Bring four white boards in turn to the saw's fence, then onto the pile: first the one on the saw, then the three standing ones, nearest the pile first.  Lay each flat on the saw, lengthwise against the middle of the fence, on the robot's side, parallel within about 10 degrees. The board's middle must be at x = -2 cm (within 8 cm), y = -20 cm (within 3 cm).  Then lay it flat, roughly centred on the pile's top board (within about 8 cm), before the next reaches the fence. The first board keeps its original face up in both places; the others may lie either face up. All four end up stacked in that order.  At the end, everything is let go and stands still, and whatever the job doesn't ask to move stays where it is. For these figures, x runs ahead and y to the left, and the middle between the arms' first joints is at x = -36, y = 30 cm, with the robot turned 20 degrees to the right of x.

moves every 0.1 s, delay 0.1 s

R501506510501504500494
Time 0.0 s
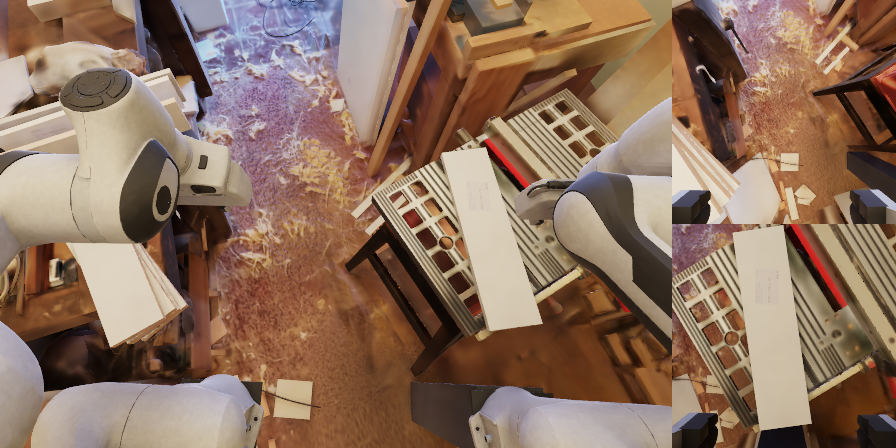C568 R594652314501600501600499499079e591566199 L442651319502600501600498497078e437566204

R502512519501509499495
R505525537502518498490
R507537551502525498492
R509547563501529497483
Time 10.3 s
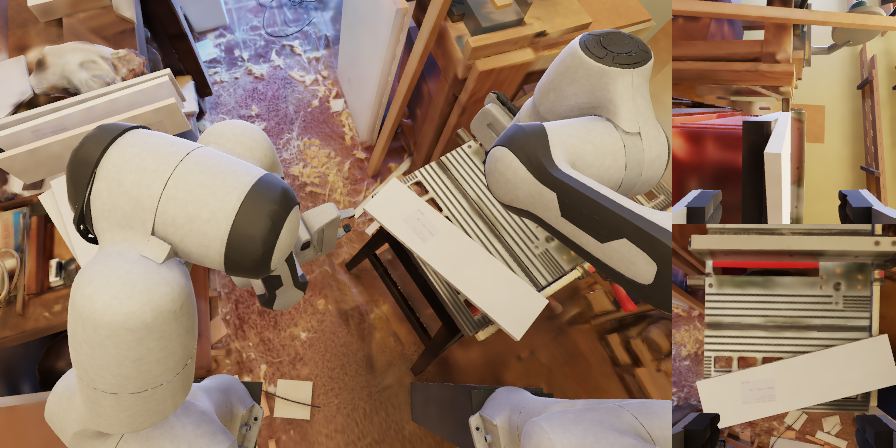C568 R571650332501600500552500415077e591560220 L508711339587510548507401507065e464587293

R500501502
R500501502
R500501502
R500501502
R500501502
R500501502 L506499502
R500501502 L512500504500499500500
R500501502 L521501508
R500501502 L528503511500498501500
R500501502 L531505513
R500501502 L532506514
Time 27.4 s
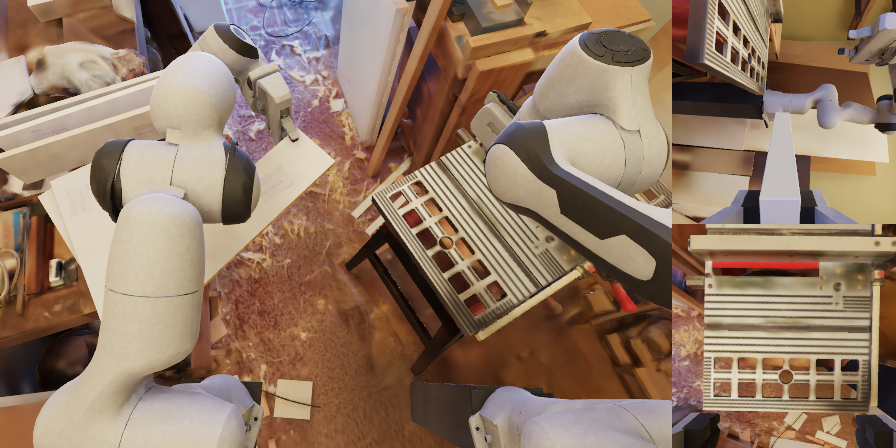C568 R572651333501600500552499415077e591560221 L475680368549511414511401493015e446622316

L452495449499531503490
L454490446498530502490e519456483
L454485443497529502490e519445478
L454483441497528502490
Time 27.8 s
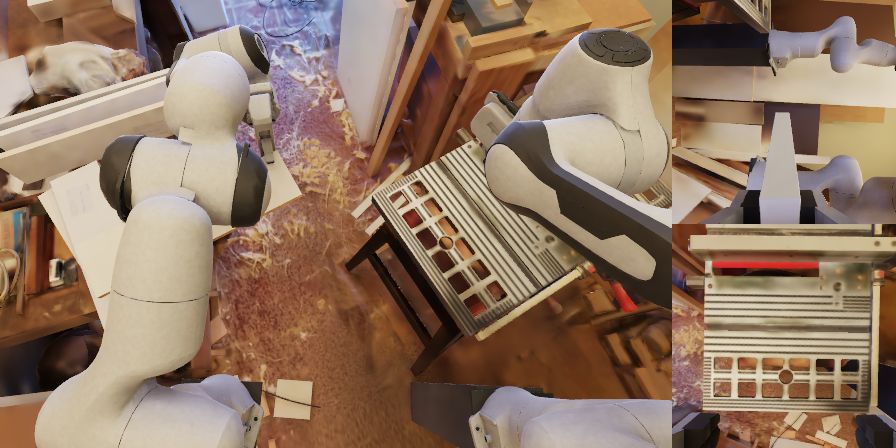C568 R572651333501600500552499415077e591560221 L462683357520514403509401488015e450619314

L454483439498528502490
L453484436498529501490
L453484434497530501490
L453485432497531501490
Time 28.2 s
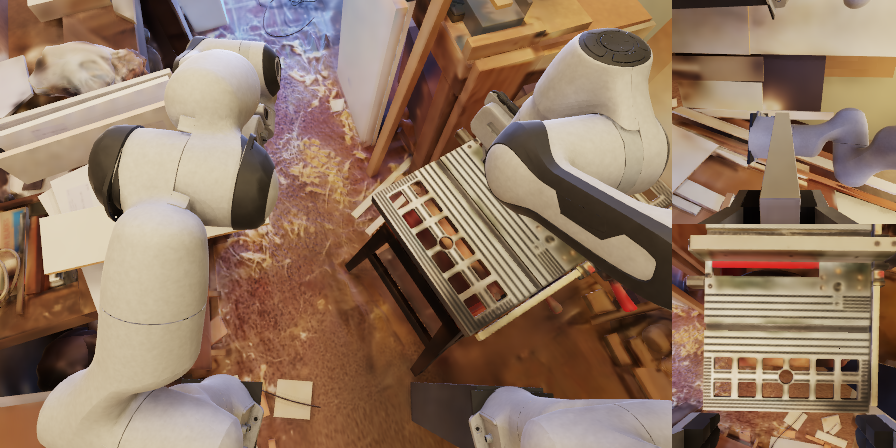C568 R572651333501600500552499415077e591560221 L452683345494514401506401485015e454607309

L454486431497531502490
L454487431496531502490
L455489430496532502490
L455490431495532502490e494447454
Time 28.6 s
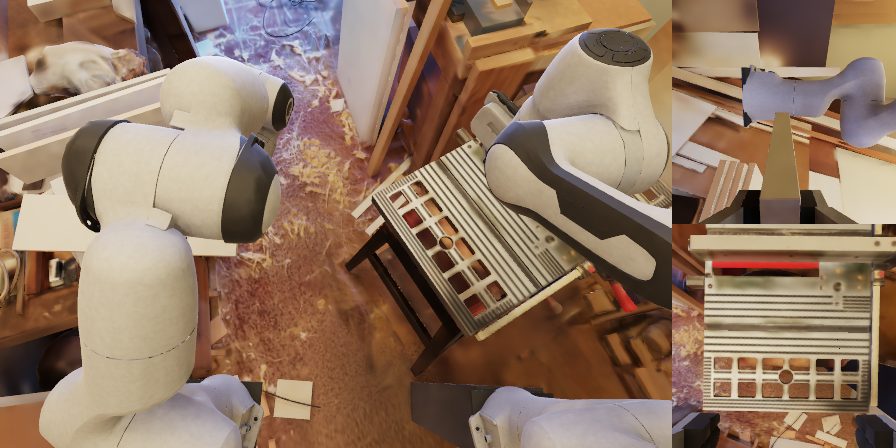C568 R572651333501600500552499415077e591560221 L442684330467513406503401485015e457594301

L457492431495533502490e493451454
L458493432495533502490
L458494433495533502490
L459495433496533503490
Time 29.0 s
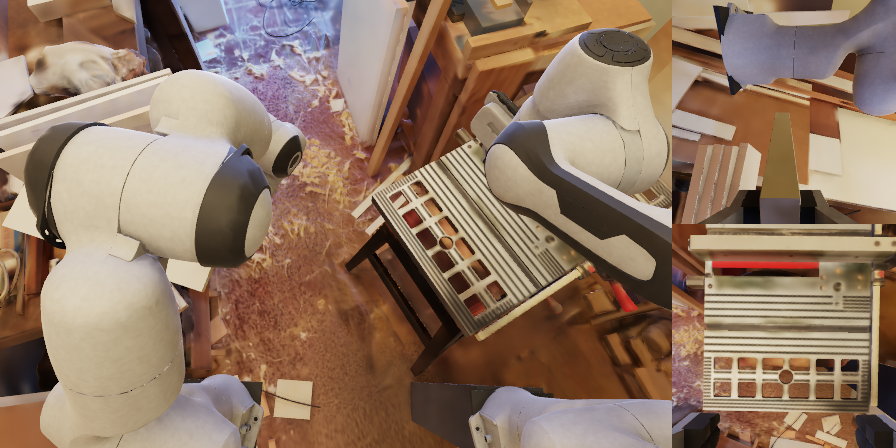C568 R572651333501600500552499415077e591560221 L434687313442510419500401488015e457584292

L460495434496533504490
L461495435496533504490
L462496438496533504490
L462497441497533504490
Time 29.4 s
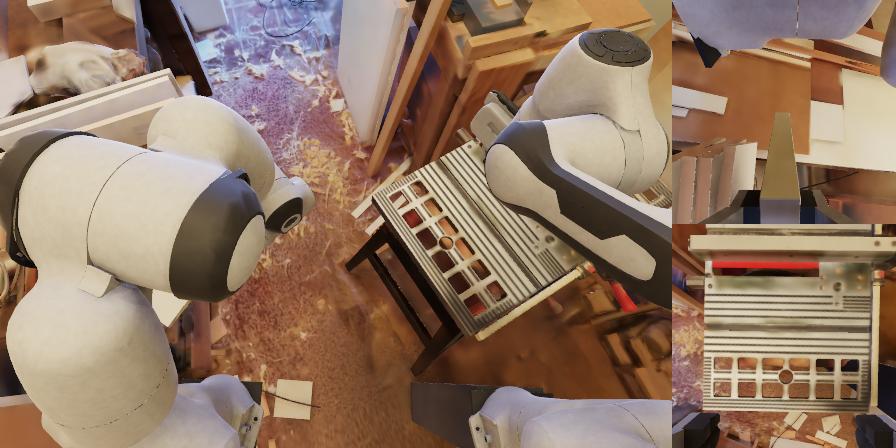C568 R572651333501600500552499415077e591560221 L426690296422506438499400492015e458578284

L463498446497531503490
L464499450497529503490
L465502460497524503490
L466504468497520503490
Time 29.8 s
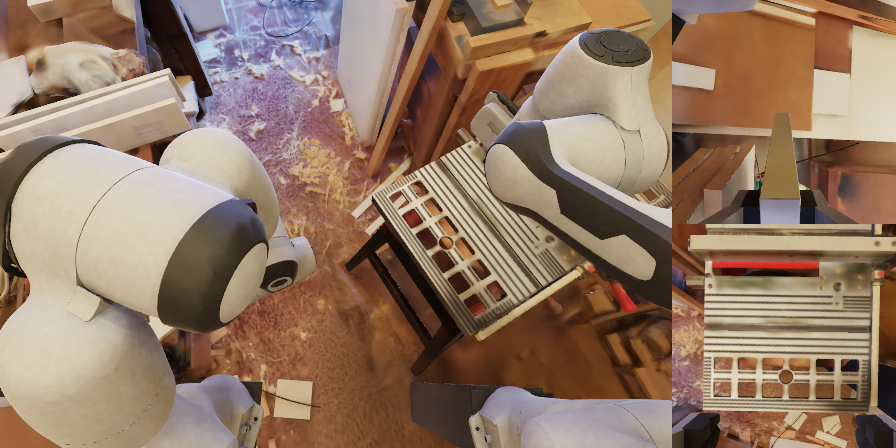C568 R572651333501600500552499415077e591560221 L419694280409503460500400494015e460575280

L469508478497515502490
L471511484496511503490
L474513489496509503490
L476514492495507504490
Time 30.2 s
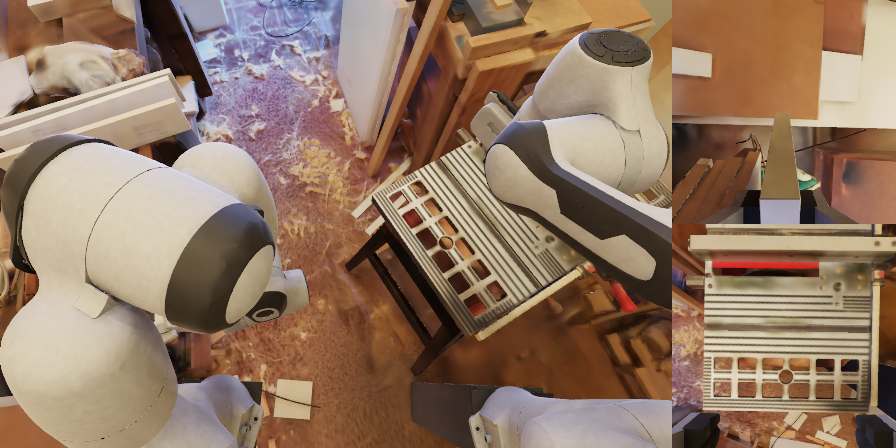C568 R572651333501600500552499415077e591560221 L413698274404503471498400494015e461576281

L478513493495505503490
L481510495495504503490e502519522
L483506498496503503490
L485503500497503503490
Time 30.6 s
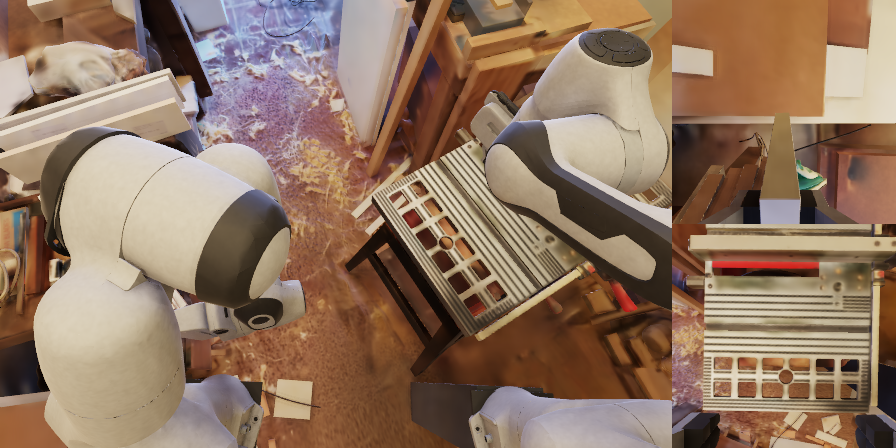C568 R572651333501600500552499415077e591560221 L411703272404503473498400497015e464581286

L486500500497503503490
L488499500497504502490
L488499499497504502523
L488499499497504502523
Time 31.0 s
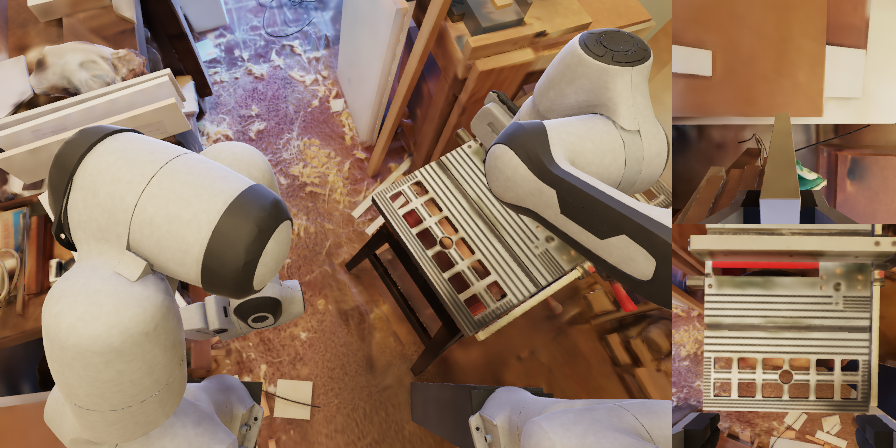C568 R572651333501600500552499415077e591560221 L411704272404502472499400497016e463583288

L488499499497504502521
L489500498496503501500
L492500497496502500500
L495500497497501500500
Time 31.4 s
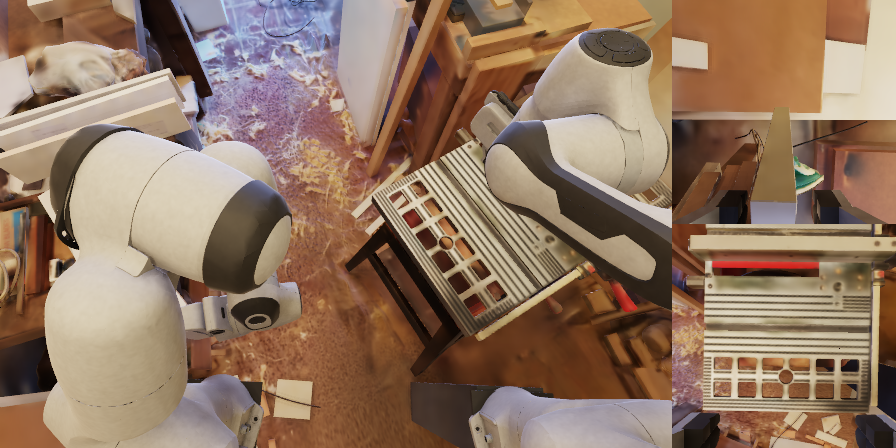C568 R572651333501600500552499415077e591560221 L409703273403500475501400497036e463583289

L498499498
hold
L503499500
L507499500
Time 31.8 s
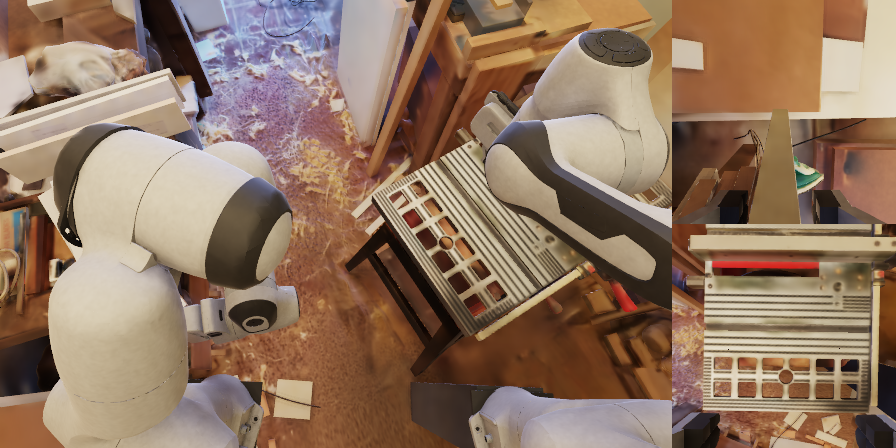C568 R572651333501600500552499415077e591560221 L408704272403499476501400499036e463584290

L507499500
L507499500
L507499500
L507499500
L507499500
L506499500
L505499499
L503499499
L502499500
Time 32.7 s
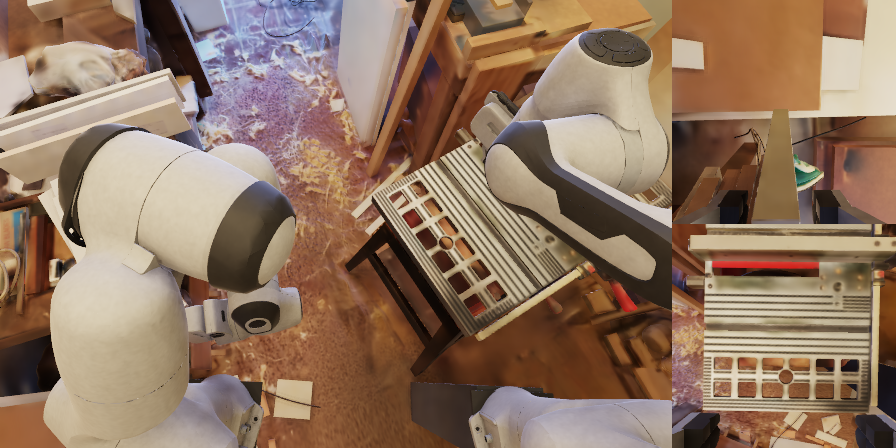C568 R572651333501600500552499415077e591560221 L409704272403499477501400500036e464584290

hold
hold
hold
hold
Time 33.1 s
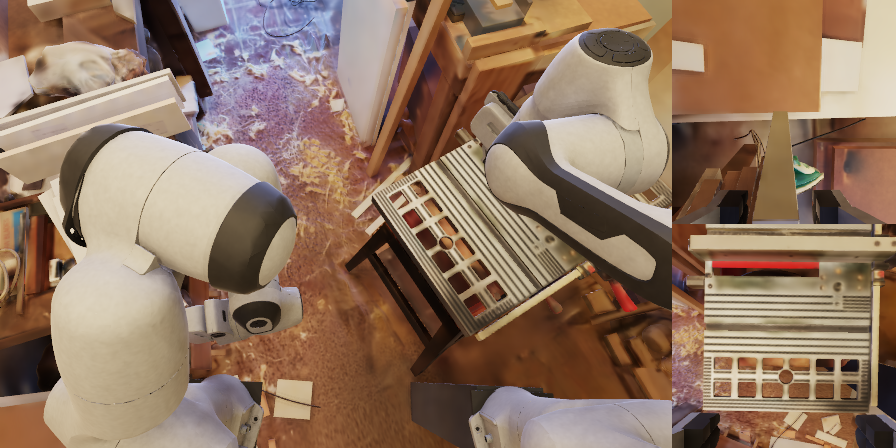C568 R572651333501600500552499415077e591560221 L409704272403499476501400500036e464584290

hold
hold
hold
hold
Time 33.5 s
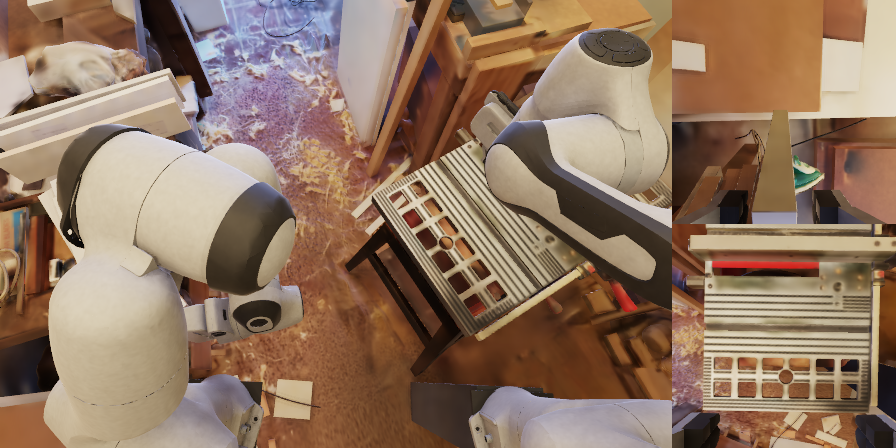C568 R572651333501600500552499415077e591560221 L410704272403499476501400499036e464584289

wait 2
L504499500
L509499502
L520499505
L529500508
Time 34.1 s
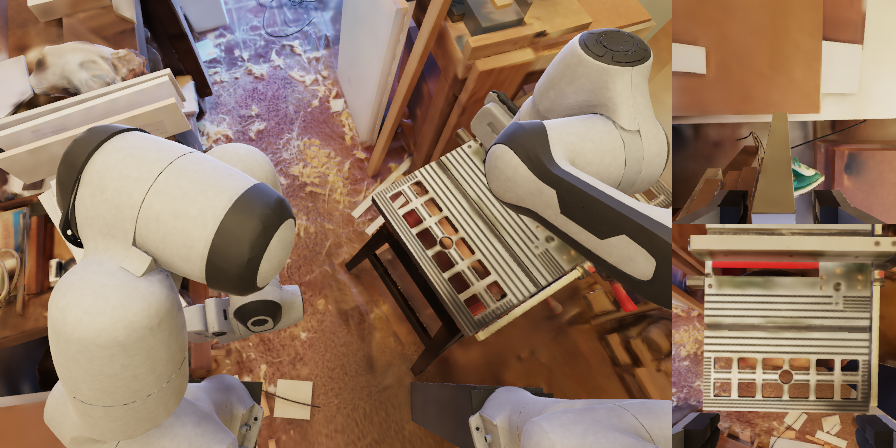C568 R572651333501600500552499415077e591560221 L410703272403500475501400499036e464584289

L540499512
L547498514
L548495522501500499500
L547492528503498498500
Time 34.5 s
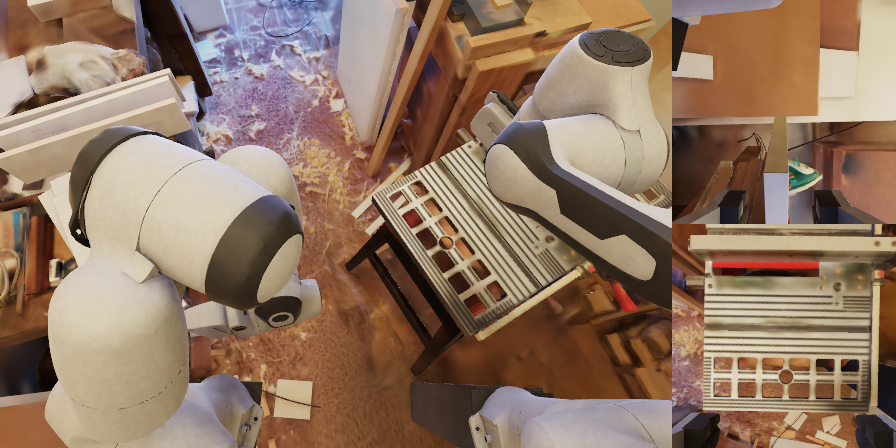C568 R572651333501600500552499415077e591560221 L421703274404500474500400499036e467583287

L534485543507492494500
L521479556510486491500
L509473567513481487500
L500470573516476485500
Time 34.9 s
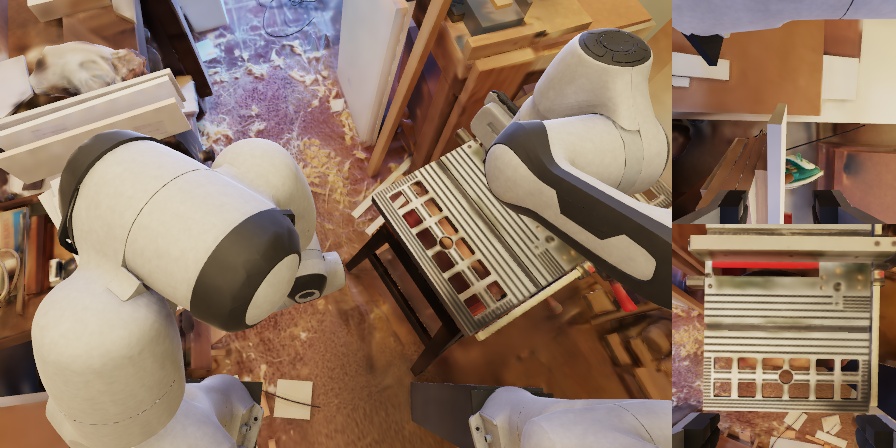C568 R572651333501600500552499415077e591560221 L432700286406508468494400493036e465579282

L494468575517474484500
L494469575517474484500
L495471575516475485500
L498474574515476486500
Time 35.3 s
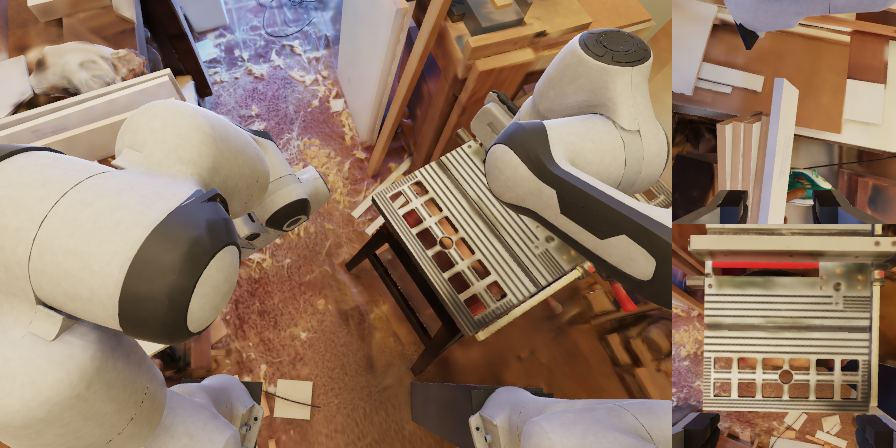C568 R572651333501600500552499415077e591560221 L431689309420531448481406472036e454572277

L499476575515477487500
L500478575514477487500
L498481575515477488500
L496484574515477488500
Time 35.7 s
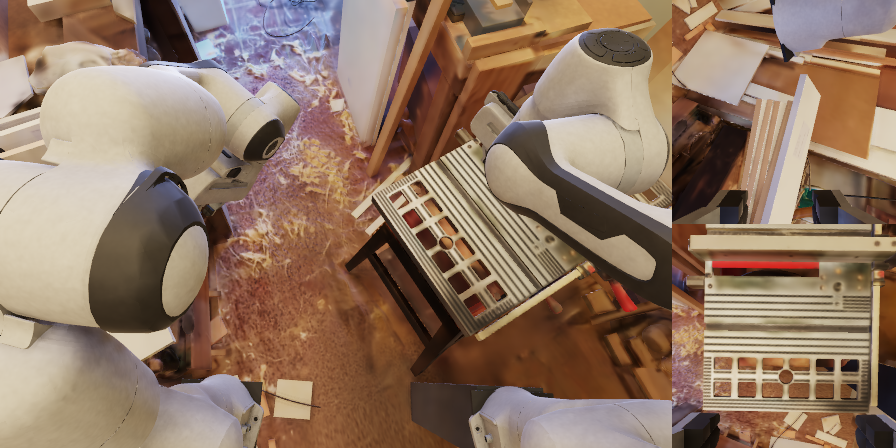C568 R572651333501600500552499415077e591560221 L431679331441554439475417451036e448570276

L491491571515477490500
L488497568516477492500
L484506565517478494500
L481511562519478496500
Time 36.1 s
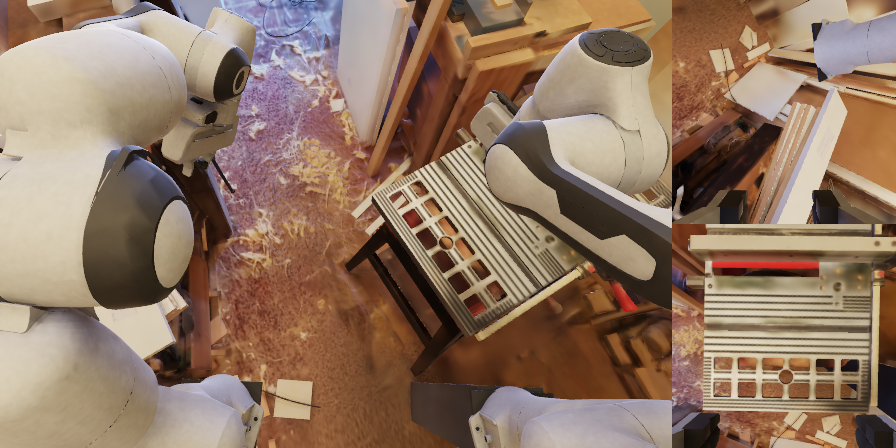C568 R572651333501600500552499415077e591560221 L428671350464572441478432430036e444571279

L478516558521478499500
L476519554522477501500
L474520551523477502500
L473521548523477502500
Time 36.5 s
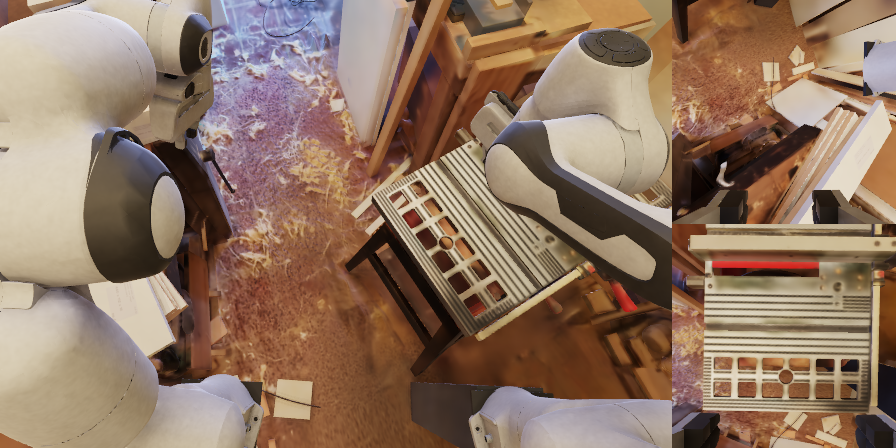C568 R572651333501600500552499415077e591560221 L422670366480586454491451413036e441573282

L472521547523477503500
L472521546523477503500
L472522546522478502500e487513517
L472524546521479502500e488514519
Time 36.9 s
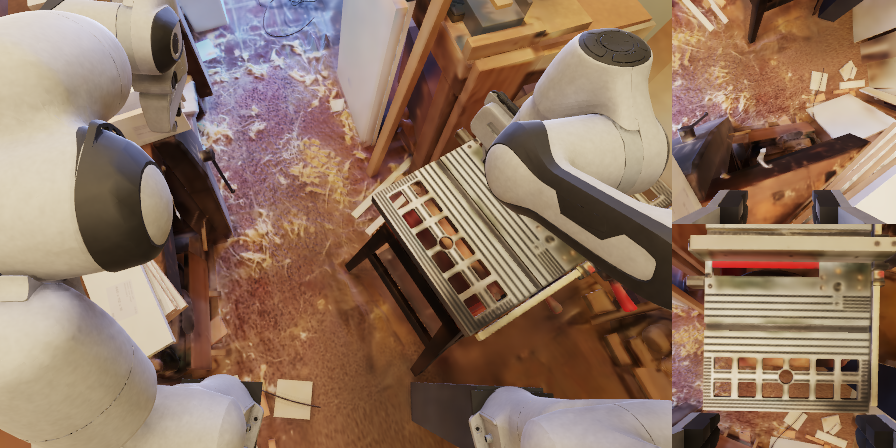C568 R572651333501600500552499415077e591560221 L413671379487596474510476404036e437574283

L472526545519481502500
L472528546517482502500
L474531547514485502500
L474534547512487502500
